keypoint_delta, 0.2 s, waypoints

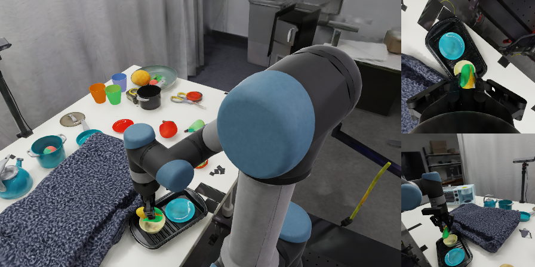R -149 778 586, 0 100 0, 12 0 -99, 32. Camera 892, 0 64 77, 100 0 0

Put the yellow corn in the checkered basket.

R498489502504499469496499531
